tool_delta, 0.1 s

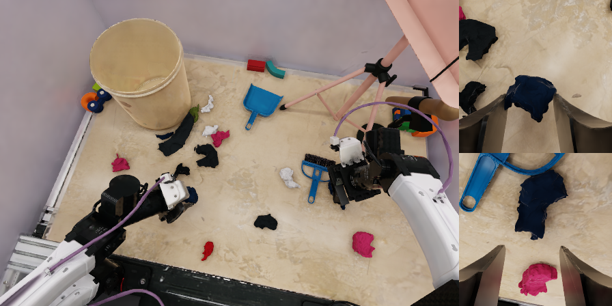R 322 689 117, -4 99 13, 96 0 29, 57. L -119 676 113, 78 50 38, 43 2 -90, 47. Camera 755, 0 94 33, 100 0 0

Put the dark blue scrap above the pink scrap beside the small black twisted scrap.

R507499502501502496499 L500511514494499502496
